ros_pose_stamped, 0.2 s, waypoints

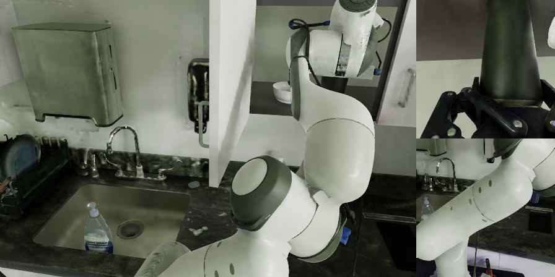R 578 -464 611, 79 -22 -57, 27 96 1, 88. Camera -404 -139 835, 89 7 -45, 7 -100 0
pose: {position: {x: 0.5777, y: -0.4641, z: 0.6107}, orientation: {x: 0.123, y: 0.879, z: -0.059, w: 0.458}}
gripper: {position: 0.0876}

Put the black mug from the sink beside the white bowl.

pose: {position: {x: 0.5775, y: -0.4646, z: 0.6117}, orientation: {x: 0.125, y: 0.880, z: -0.062, w: 0.454}}
